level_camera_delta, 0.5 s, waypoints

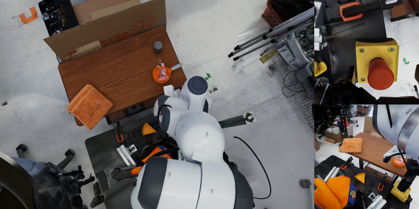R 135 1081 192, 1 100 -1, -16 1 99, 85. Camera 1154, 0 99 17, 100 0 0

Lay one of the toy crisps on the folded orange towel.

R529491388483578473441
